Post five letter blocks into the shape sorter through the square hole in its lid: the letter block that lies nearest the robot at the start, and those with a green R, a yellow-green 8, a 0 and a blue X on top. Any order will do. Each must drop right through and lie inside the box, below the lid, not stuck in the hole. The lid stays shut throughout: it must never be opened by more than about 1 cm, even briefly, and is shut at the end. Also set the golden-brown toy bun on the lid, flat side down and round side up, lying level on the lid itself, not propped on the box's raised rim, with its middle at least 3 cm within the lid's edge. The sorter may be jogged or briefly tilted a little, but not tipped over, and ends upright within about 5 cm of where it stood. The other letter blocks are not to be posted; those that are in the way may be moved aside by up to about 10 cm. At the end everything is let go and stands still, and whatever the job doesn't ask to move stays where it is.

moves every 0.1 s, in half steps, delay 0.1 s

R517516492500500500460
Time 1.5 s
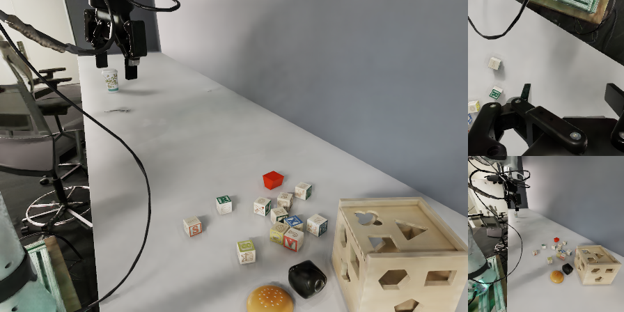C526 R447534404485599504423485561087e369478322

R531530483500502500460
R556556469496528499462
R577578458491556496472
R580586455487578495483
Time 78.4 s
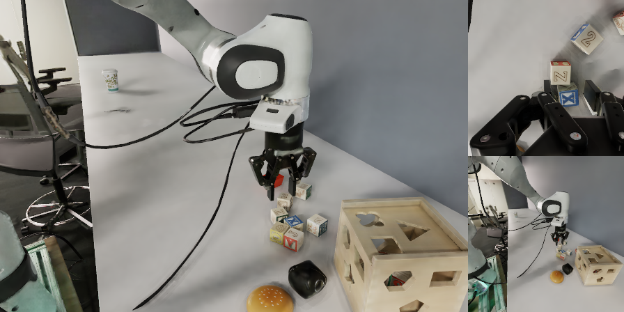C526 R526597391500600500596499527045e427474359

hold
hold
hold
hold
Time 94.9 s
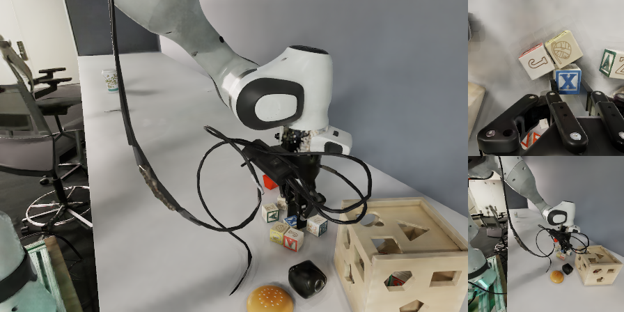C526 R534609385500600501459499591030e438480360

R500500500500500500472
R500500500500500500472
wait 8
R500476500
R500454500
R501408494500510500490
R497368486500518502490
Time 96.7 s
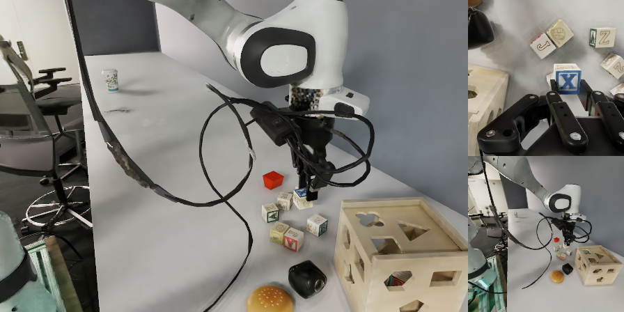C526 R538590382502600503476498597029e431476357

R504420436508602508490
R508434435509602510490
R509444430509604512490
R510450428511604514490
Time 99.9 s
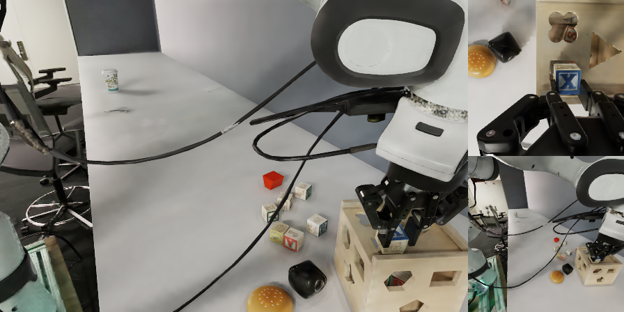C526 R556577332503598519600497500029e442481348

R497502503
R496502501
R496500499
R495500497
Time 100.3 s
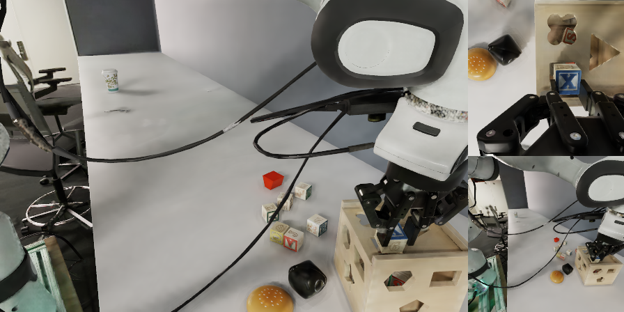C526 R556578333503598519600498498030e442481348

R495500497
R496500499
R496500499
hold
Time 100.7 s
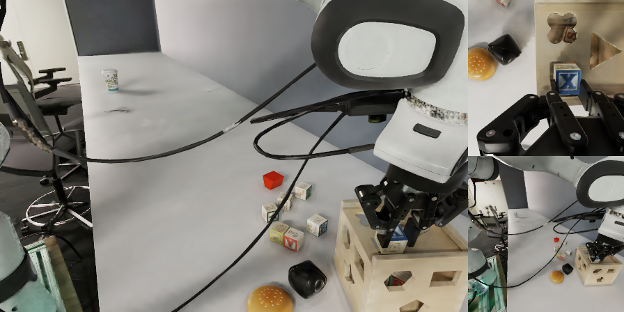C526 R556578332503598519600498498030e442481347

hold
R498498498
R498498498
R498498498
R498498498
R498498498
R498496500
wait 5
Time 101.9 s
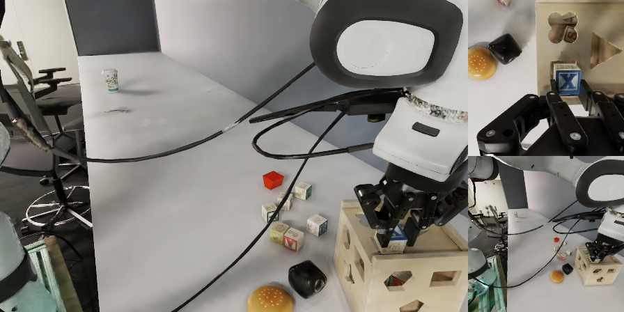C526 R556578332503598519600498498030e442481347

hold
R503504497
R507508496500500502490
R511512495
R516514496
R514518499501500504490
R515520501
R513518501
R511516502
R508514500
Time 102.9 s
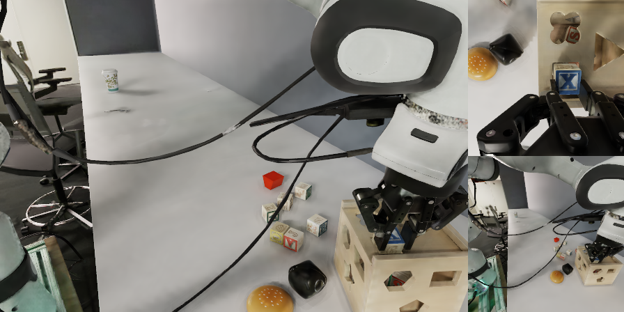C526 R556579333501598519600499498030e442482348

R504512499
R504510499
R504510499
R506508499
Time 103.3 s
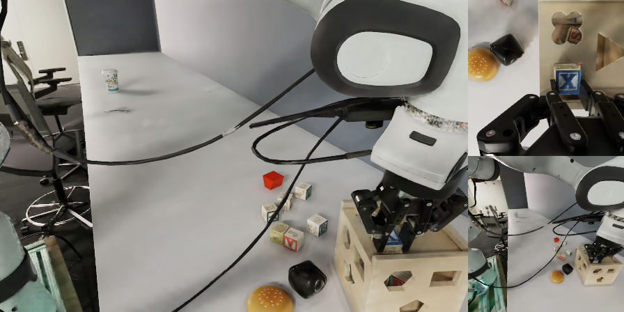C526 R555580333501598519600499499030e443482348

R506506499
R506506499
R506506499
R506506499
R506506499
R506506499
R506504499
R506500501
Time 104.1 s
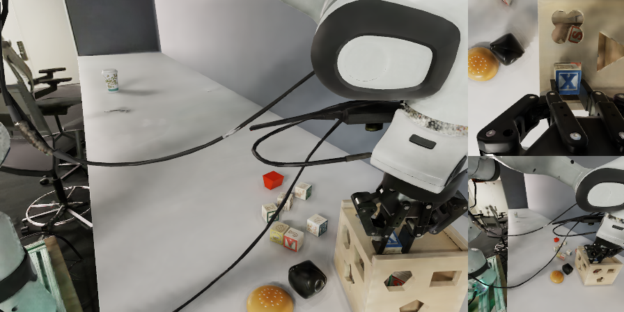C526 R555581333501598519600500498030e443482348

R506498501
R504498501
R504498501
R504498499
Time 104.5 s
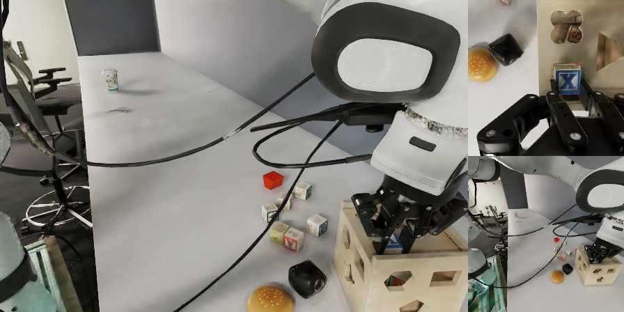C526 R555581333501598519600500498030e443482348

R504498499
R504498499
hold
R504500501
R505502503
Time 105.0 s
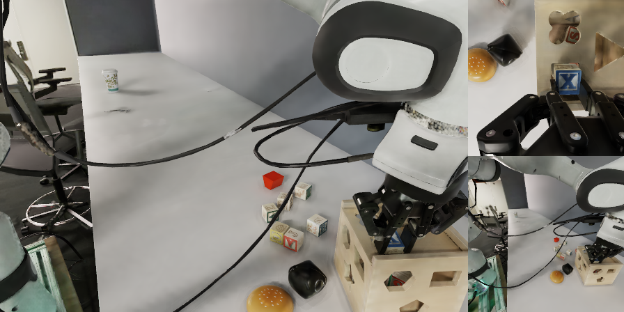C526 R556581333501598519600499498030e443482348

R505502505
R506502507
R504502507
R501500506
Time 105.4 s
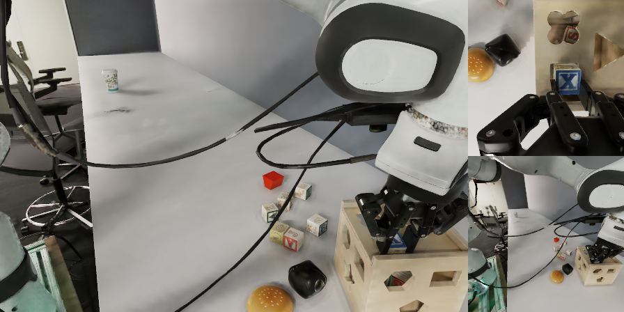C526 R557581333501598519600499498030e444483348

R501500506
R501498506
R499498506
R499498506
R499498506
R499498506
R499498504
hold
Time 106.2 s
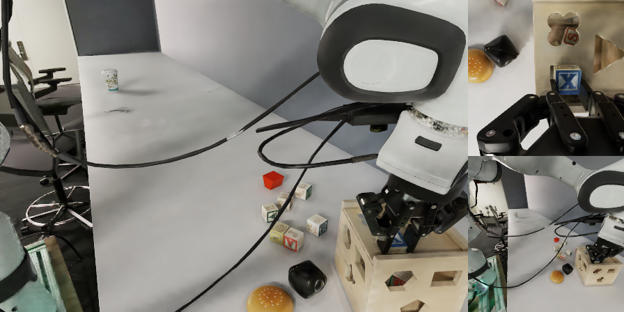C526 R557582333501598519600499498030e444483348

hold
hold
R498500500498500502532
R498500500498500502531
R498500498498500502531
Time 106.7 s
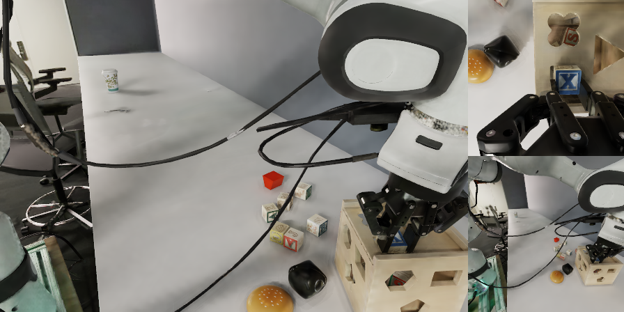C526 R557581334501598519600499499034e445483348

R498502498498500502522
R497502497498500502512
R497502497
R497502497
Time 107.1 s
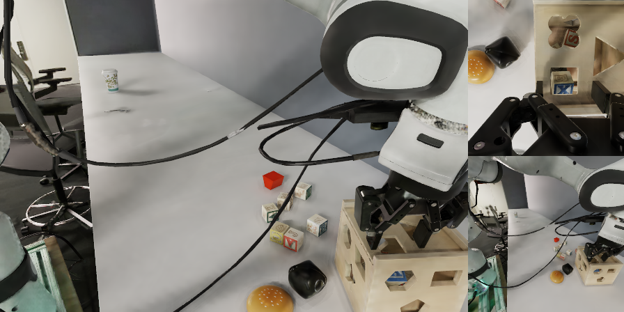C526 R557581334500598519600500499061e445483348

R499502494
R499500494
R499500494
R499500496
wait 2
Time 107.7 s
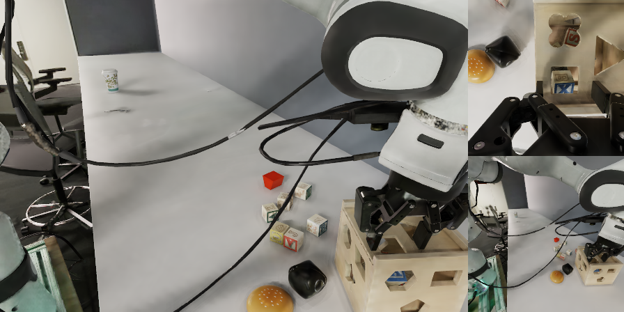C526 R557582334500598519600500499061e445484348

hold
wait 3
R496478499500498498522
R492456500500496498522
R458452503499470494518
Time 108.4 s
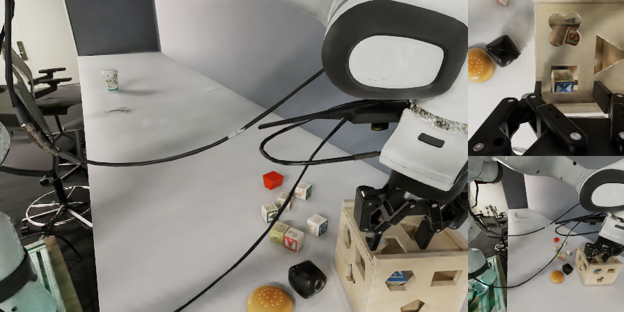C526 R557581334500598518600500499068e444483348

R422454509495444489508
R399472515495420485500
R383490525495406485500
R385508528494400483500
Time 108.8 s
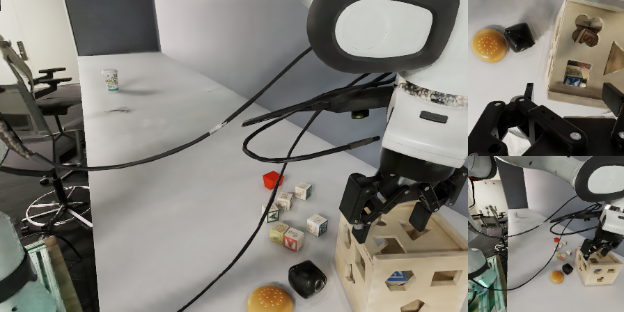C526 R551575332498599514597498525082e439479348

R391518527496398480500
R399526525496398480500
R403530524494398483500
R406534521494396483500
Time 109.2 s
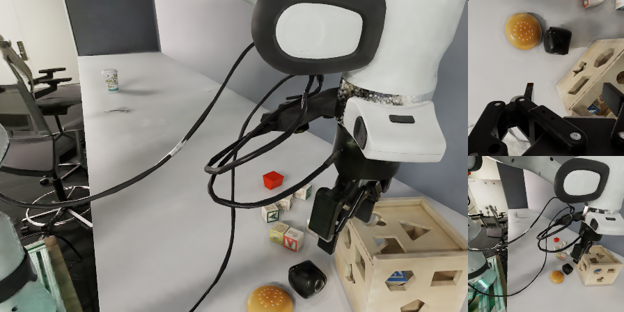C526 R537578334496599510573496569082e428474347

R409536523495396485500
R411544522495396485500
R411550522495396487500
R417566523495398487500
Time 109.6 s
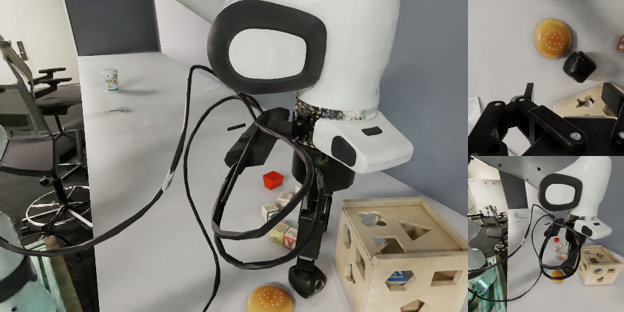C526 R526583335496600504530497595082e420471347

R421580522495402489500
R441580520498430490500
R459576518500458492500
R476548514502478491500
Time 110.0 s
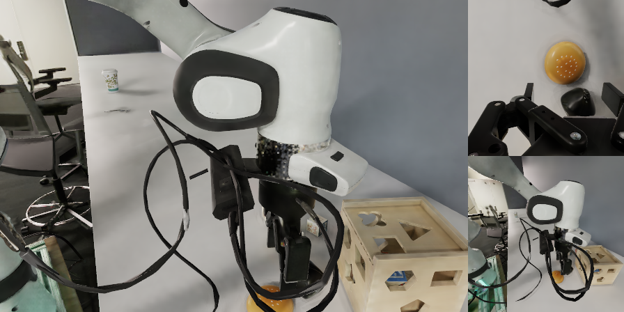C526 R518593336496600500491500600082e416470346

R490526510502486491500
R496510509502490491500
R500504508502492491500
R500504508502492491500
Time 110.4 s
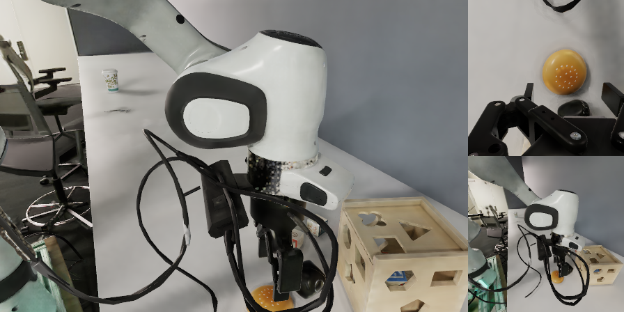C526 R515599337496600500484500599082e417470346

R498504509502494491500
R496502509503496493500
R494500508
R495496505
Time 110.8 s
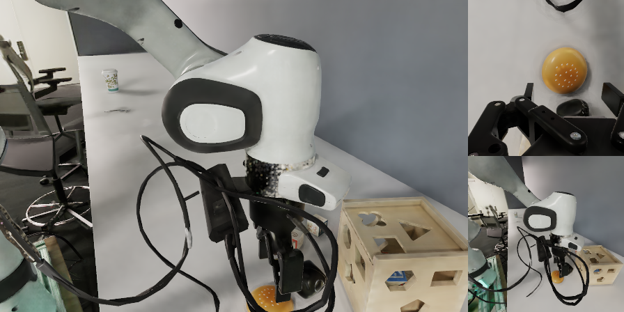C526 R515600337499600500482500598082e416470346

R497494503
R498494502
hold
hold
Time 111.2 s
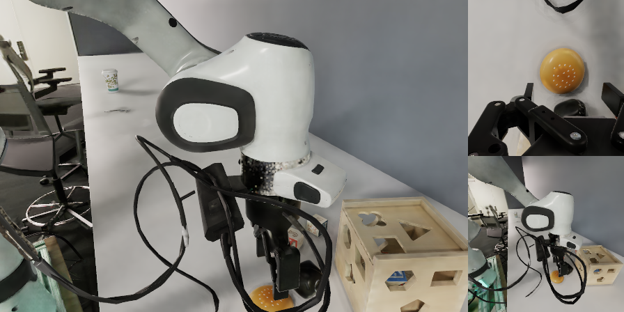C526 R515599338500600500481500598082e415470346

hold
hold
hold
hold
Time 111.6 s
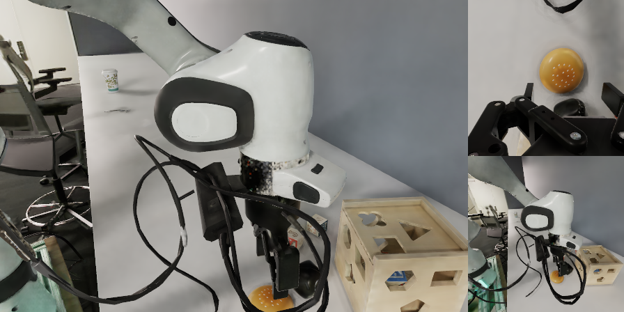C526 R514599338500600501481499598082e415470346

R500522500
R500542500
R502566500
R504582499
R505582497
R507576496
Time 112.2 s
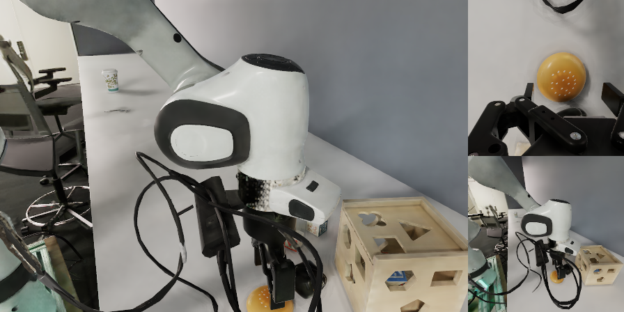C526 R514607339500600502482498598082e419471347

R507562496
R509550496
R508534498
R508524500
